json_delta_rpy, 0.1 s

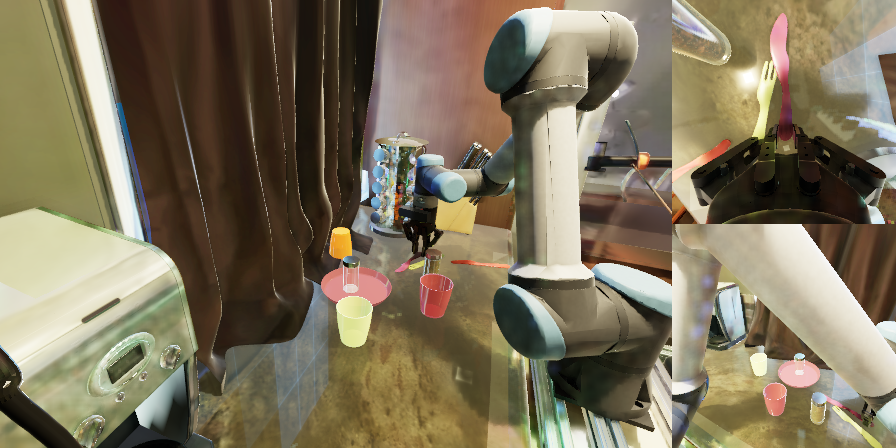R 420 -341 21, 0 0 -100, 98 -21 0, 22. Camera 213 622 504, 44 -81 -39, -88 -48 1

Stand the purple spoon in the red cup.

{"arm": {"position": {"x": -0.2, "y": 0.2, "z": 5.9}, "grip": 0.00}}
